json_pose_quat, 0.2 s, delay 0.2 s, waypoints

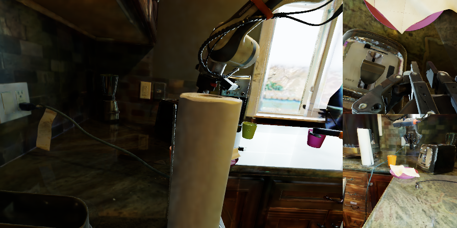R 560 77 162, 20 11 -97, -39 92 2, 18. Camera 97 552 309, 77 -59 -22, -59 -80 8
{"arm": {"position": [0.560, 0.077, 0.162], "rotation": [0.109, -0.194, 0.974, 0.034], "gripper": 0.018}}

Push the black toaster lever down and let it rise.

{"arm": {"position": [0.581, 0.025, 0.184], "rotation": [0.173, -0.113, 0.978, 0.021]}}
